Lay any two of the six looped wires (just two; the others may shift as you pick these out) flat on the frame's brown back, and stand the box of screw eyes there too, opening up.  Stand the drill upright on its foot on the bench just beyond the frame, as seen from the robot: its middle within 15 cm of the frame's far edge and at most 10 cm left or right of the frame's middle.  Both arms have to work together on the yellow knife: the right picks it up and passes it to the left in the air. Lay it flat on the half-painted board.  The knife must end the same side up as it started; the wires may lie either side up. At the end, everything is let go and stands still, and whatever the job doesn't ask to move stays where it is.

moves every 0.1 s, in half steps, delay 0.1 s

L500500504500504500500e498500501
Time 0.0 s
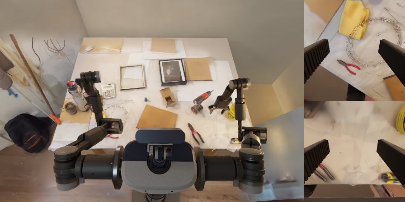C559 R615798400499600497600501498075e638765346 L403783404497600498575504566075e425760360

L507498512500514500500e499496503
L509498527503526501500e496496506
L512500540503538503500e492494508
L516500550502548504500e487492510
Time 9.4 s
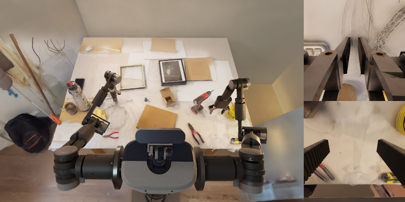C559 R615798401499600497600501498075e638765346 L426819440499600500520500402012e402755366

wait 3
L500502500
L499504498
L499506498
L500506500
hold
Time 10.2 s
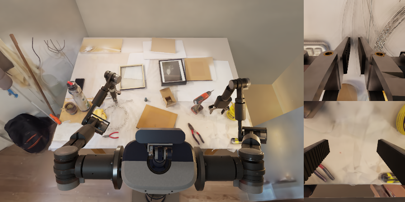C559 R615798401499600497600501498075e638765346 L426820440499600500520500402012e402755366

L500504500
L500504500
L500506500
L500504500
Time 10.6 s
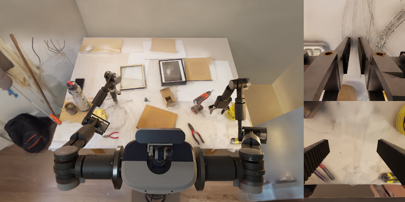C559 R615798401499600497600501498075e638765346 L426820440500600500520500402012e402755366

L500504500
L500500500
L500500500
L500500500
L499498498
L500498500
L500504500
L500506500
L502504499500500500495
L500502500500500500495
L500502500500500500495
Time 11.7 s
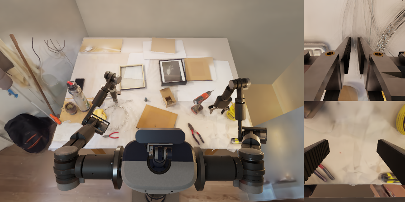C559 R615798401499600497600501498075e638765346 L426821441500600501519501402008e402755366

L499502498500500500495
L499502498500500500495
hold
hold
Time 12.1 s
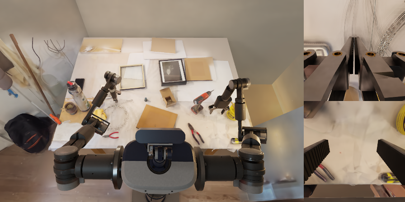C559 R615798401499600497600501498075e638765346 L426821441500600502520502402001e402755366

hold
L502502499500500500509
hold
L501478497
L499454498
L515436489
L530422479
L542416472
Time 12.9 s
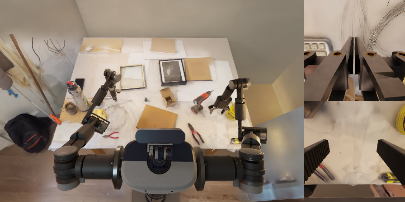C559 R615798401499600497600501498075e638765346 L428811438499600500520500402001e403753367

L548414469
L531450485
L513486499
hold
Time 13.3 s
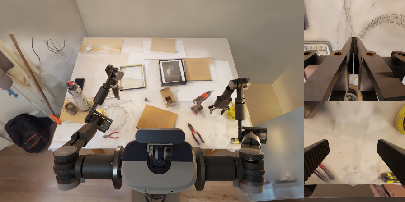C559 R615798401499600497600501498075e638765346 L435797434499600501519501402001e407752369

hold
L500510506500504500540
L502520514500508500540
L502520516498508501540
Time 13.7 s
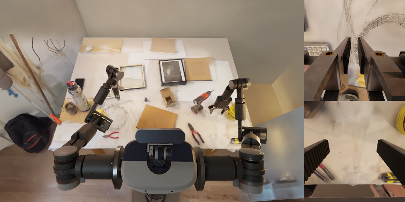C559 R615798401499600497600501498075e638765346 L435799434500600501517501402022e407751369

L502518514498508501540
L502516514500508500531
L501516513500506500517
L499512509500504500505
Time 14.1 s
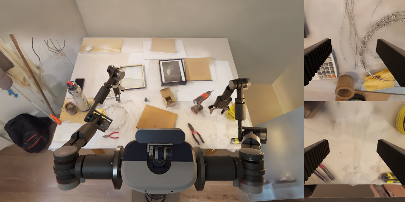C559 R615798401499600497600501498075e638765346 L436803437500600500511500401071e407750370

L501510508500504500500
L501510508500506500500e490490506
L501510508e490488506
L495508509501504502500
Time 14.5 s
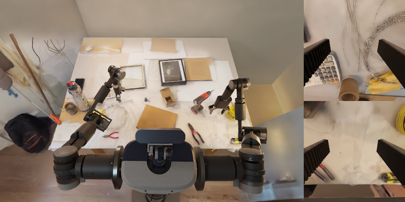C559 R615798401499600497600501498075e638765346 L436805439500600500508500400073e406749370

L499508507
L500508506498502501500
L502506506498504501500
L500504506
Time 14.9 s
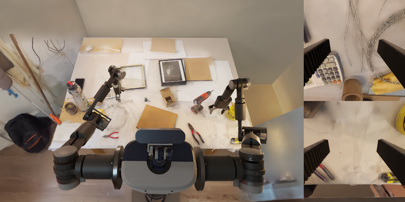C559 R615798401499600497600501498075e638765346 L435807441499600499505500400073e405748371

L502506504
L502506504500502500500
L502504504
L502504504500502500500
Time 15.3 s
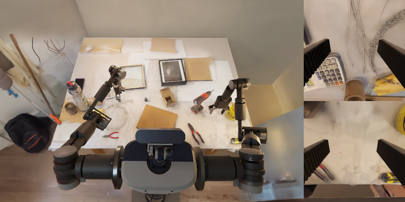C559 R615798401499600497600501498075e638765346 L436808442499600499504499400073e406747372

L501504502
L501504502500502500500
L502504504
L502502504500502500500
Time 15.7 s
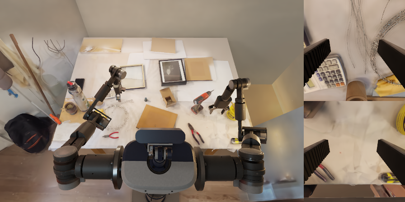C559 R615798401499600497600501498075e638765346 L436809442499600499502499400073e406747372

L501502502e490494502
L502504504e490494502
L495504504500502500500
L497502503
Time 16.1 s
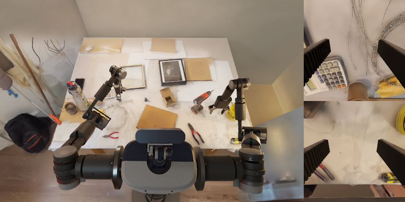C559 R615798401499600497600501498075e638765346 L437810443499600499501499400073e405745372

L499504503
L502502504
hold
hold
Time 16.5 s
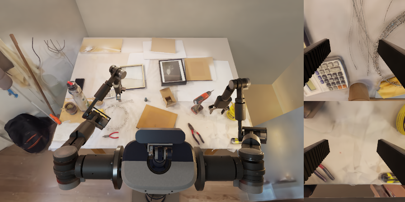C559 R615798401499600497600501498075e638765346 L436810443499600499501499400073e405745373

hold
hold
L500502500500504500460
L499504503500504500460
L499504503500502500460
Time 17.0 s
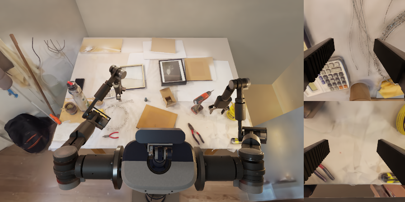C559 R615798401499600497600501498075e638765346 L436811444500600499499499400053e405745373

L498504501500504500476
L499504503500504500495
L499506503
L499504503502504499500
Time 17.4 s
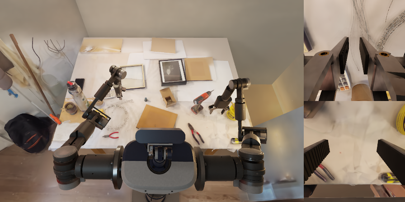C559 R615798401499600497600501498075e638765346 L436811444500600499497499400018e405745373

L499504503
L498504501
L498504501
L499504503
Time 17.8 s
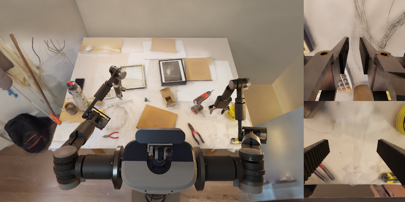C559 R615798401499600497600501498075e638765346 L436812445500600500496500400018e405745373

L499504503
L499504503
L499504503
L499504503
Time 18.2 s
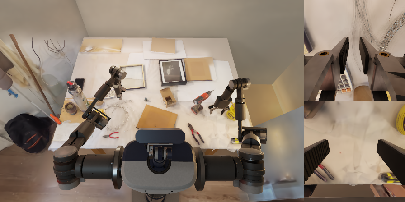C559 R615798401499600497600501498075e638765346 L436813445500600500496500400018e405745373

L499504503
L499504503
hold
L500504500
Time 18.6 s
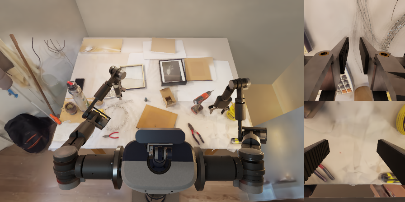C559 R615798401499600497600501498075e638765346 L436814446500600500496500400018e405745373

L500504500
L500504500
L501506502
L499506503
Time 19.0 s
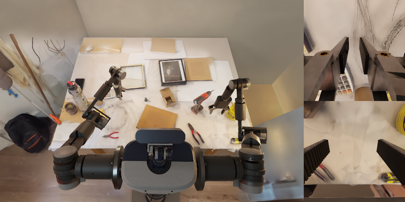C559 R615798401499600497600501498075e638765346 L436814446500600500496500400018e405745373

L498504501
L500504500
L500504500
L500504500
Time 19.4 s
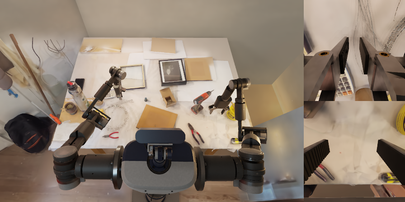C559 R615798401499600497600501498075e638765346 L436815446500600500496500400018e405745373

L500506500
L500506500e493494503
L500506500e493494503
L496504502
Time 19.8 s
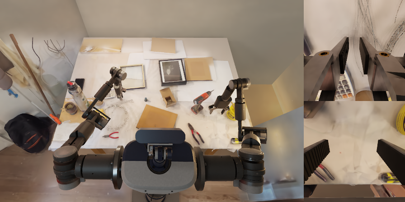C559 R615798401499600497600501498075e638765346 L436816446500600500495500400018e405745373

L498504501
L500506500
L500504500
L499504498
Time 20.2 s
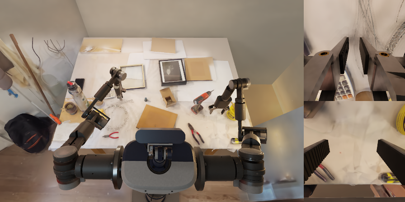C559 R615798401499600497600501498075e638765346 L436817446500600500496500400018e404745373

L500504500
L500506500
L500506500
L500506500
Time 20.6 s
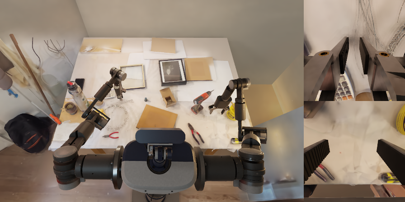C559 R615798401499600497600501498075e638765346 L436818446501600500496500400018e404745373

L500506500
L497506499
L497504499
L500504500
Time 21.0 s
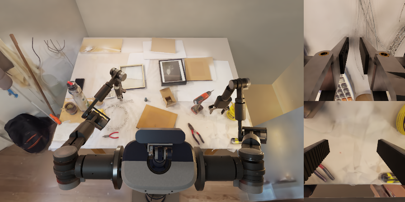C559 R615798401499600497600501498075e638765346 L436819446501600500496500400018e404745372

L500506500
L500506500
L500506500
L500506500
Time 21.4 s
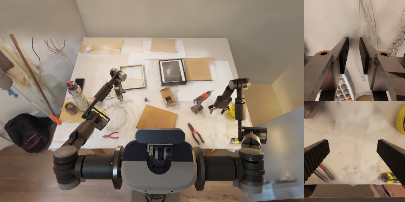C559 R615798401499600497600501498075e638765346 L436820446500600500496500400018e404745372

L499506498
L500504500
L500504500
L500500500
hold
L499500498
L499498498
hold
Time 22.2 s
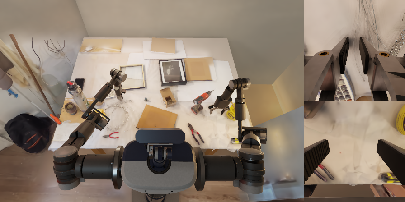C559 R615798401499600497600501498075e638765346 L436821446500600500496500400018e404746372

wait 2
L504500500
L510502498
L510500498
L511500500
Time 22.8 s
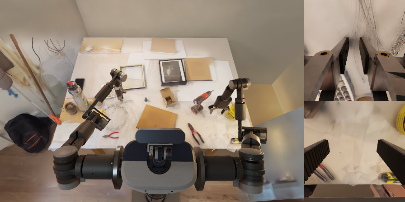C559 R615798401499600497600501498075e638765346 L437821446500600500496500400018e405746372

L511500500
L508500499
L506500500
L506500500
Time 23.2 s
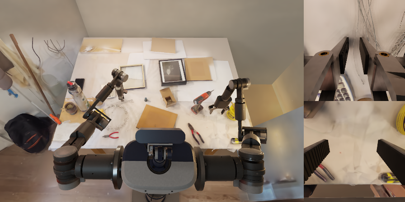C559 R615798401499600497600501498075e638765346 L438821446500600500495500400018e406746372

L506500500
L506500500
L506500500
L506500500
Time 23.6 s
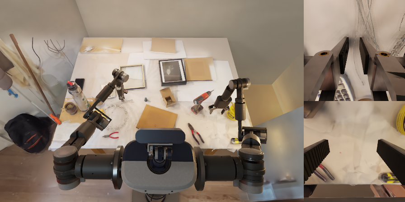C559 R615798401499600497600501498075e638765346 L439821446500600500496500400018e407746372

L506500500
L506500500
L506500500e498490505
L504500500e496490506
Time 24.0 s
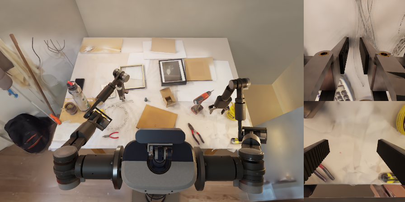C559 R615798401499600497600501498075e638765346 L441821446500600500495500400018e407746373

L500498500
L500502500
L500504500
L500504500
L500502500498500501495
L500502500498498501495
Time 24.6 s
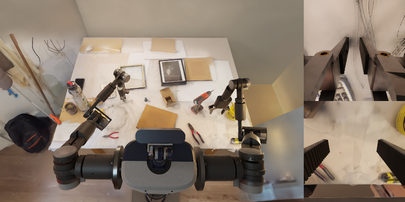C559 R615798401499600497600501498075e638765346 L442821446500600500495500400017e407745373

L500502500500498500495
L499502498500500500495
L499502498500502500495
L499502498500500500495
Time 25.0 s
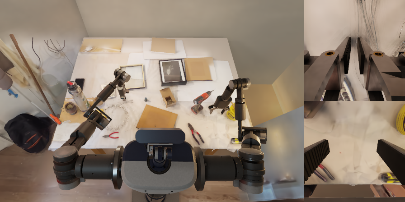C559 R615798401499600497600501498075e638765346 L442821447500600501496501400009e407744373

L499502498500500500495
L499502498500502500495
L499502498
L501502497
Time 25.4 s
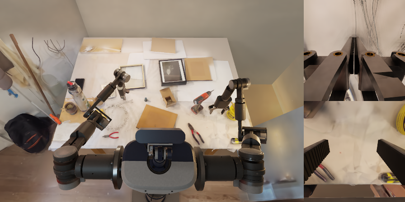C559 R615798401499600497600501498075e638765346 L442821447500600502496502400001e407745373

hold
L499502498498500501509
hold
hold
hold
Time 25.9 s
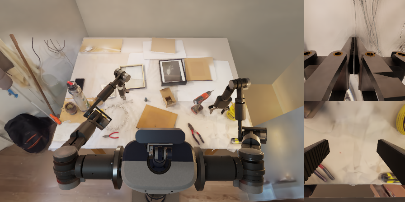C559 R615798401499600497600501498075e638765346 L442821447500600501496501400001e407744373

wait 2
L499480498
L499458498
L514438488
L528422478
